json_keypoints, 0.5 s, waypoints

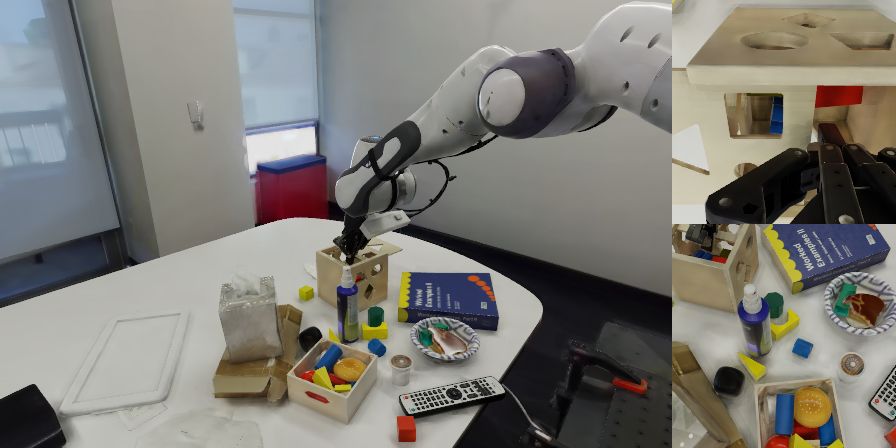R 771 -258 124, 26 -6 -96, 20 98 0, 1. Camera 155 523 610, 60 -71 -36, -77 -64 -3
{"arm": {"points": [740.5, -251.6, 240.1, 769.3, -268.5, 124.4, 773.5, -248.0, 124.3]}}

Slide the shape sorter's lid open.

{"arm": {"points": [729.4, -306.4, 240.6, 759.5, -323.5, 125.2, 763.6, -303.3, 125.1]}}
